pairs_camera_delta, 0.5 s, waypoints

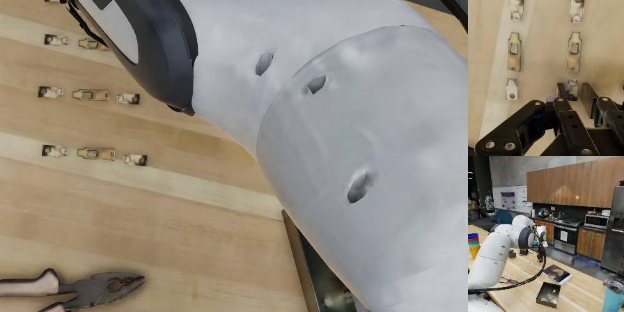R -120 -189 760, -25 33 91, -12 -94 30, 22. Camera 695, 26 -28 -92

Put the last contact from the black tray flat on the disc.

position x=-1 y=+0 z=+2 rotation rx=+0.4 ry=-0.2 rz=+0.2 grip=+1
